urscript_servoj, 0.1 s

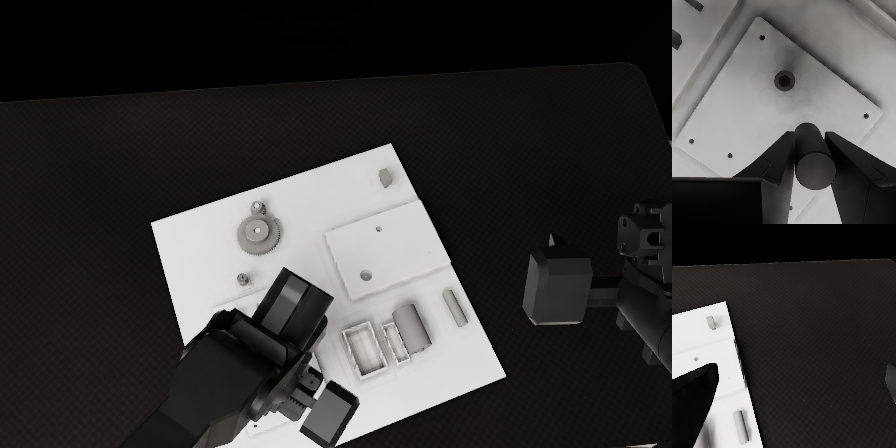R joints 0 69 75 -45 0 1, 348 -247 290, 78 1 -63, 0 -100 -1, 86. L joints -34 95 65 -48 1 1, 276 61 67, 16 -12 -98, -57 -82 0, 13. Camera 152 4 779, 42 -1 -91, -3 -100 0
servoj([0.0051, 1.2011, 1.3006, -0.7838, -0.0071, 0.0128]) # right
rq_move(0) # right
servoj([-0.5965, 1.6639, 1.1367, -0.8408, 0.0088, 0.0098]) # left
rq_move(218) # left

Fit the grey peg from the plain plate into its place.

servoj([-0.5938, 1.6261, 1.0403, -0.7834, 0.0083, 0.0051]) # left
rq_move(235) # left
